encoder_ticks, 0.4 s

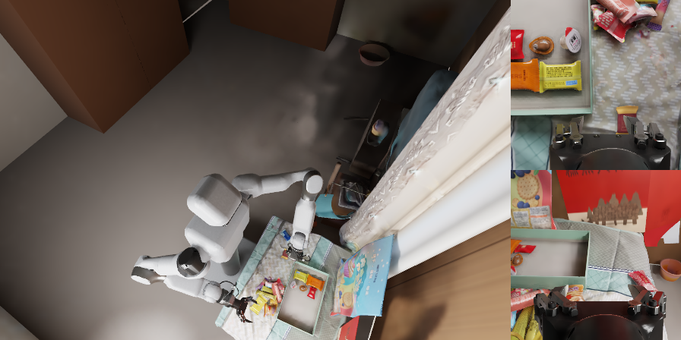R joints -113 72 28 123 11 -14 5, 302 -214 163, 81 10 -57, 13 -99 1, 88. L joints -32 -54 112 -104 -61 36 10, 357 177 104, 1 -5 -100, -100 -8 0, 59. Camera 367 -347 1858, -25 47 -84, 88 47 0
758,2871,2368,3445,2176,1886,2099,88,1680,1432,3321,870,1351,2458,2159,59

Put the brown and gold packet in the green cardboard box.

758,2871,2368,3445,2176,1886,2099,88,1729,1417,3391,846,1326,2434,2048,61
